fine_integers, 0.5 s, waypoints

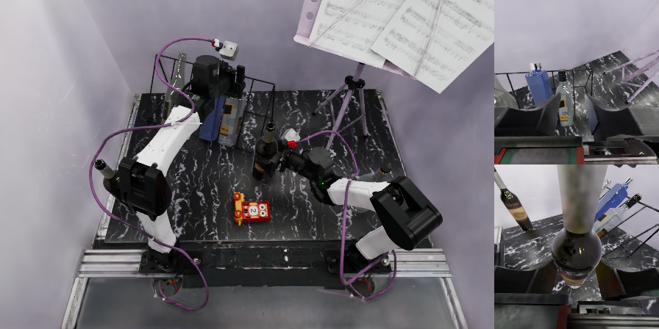R 313 -7 182, 55 84 -1, 84 -55 1, 74. L 506 85 312, 85 -43 -30, -44 -90 2, 51. Camera -180 33 944, 51 2 -86, 0 -100 -2
31338,-696,18164,-16248,-8864,-16226,7424,50588,8520,31223,22721,-5077,16508,5142

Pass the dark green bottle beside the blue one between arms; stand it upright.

31408,-1494,14666,-16733,-8577,-16126,3376,54872,9226,24192,24494,-4279,16553,5198
